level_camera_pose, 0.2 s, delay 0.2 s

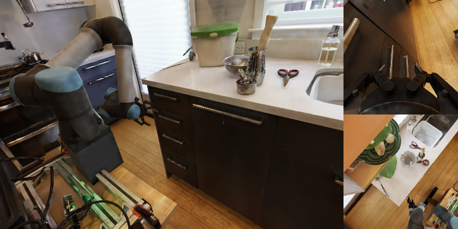R -187 564 934, 76 65 -4, -54 58 -61, 85. Camera 369, -7 51 86, 99 13 0
R453641484576565496446558439085

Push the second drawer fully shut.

R451638481576565497447559439085
